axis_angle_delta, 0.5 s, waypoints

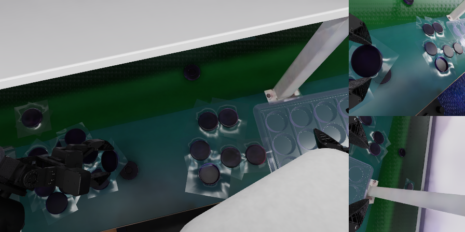R 271 -326 241, 78 25 -57, 29 -96 -2, 92. L 319 207 93, 8 -59 -80, -87 35 -34, 61. Camera 158 66 888, 29 -7 -95, -23 -97 0

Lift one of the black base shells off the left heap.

left position: -1.0 -7.7 5.0; rotation: -0.96 -0.19 -0.18 32.7; gripper: 4.9
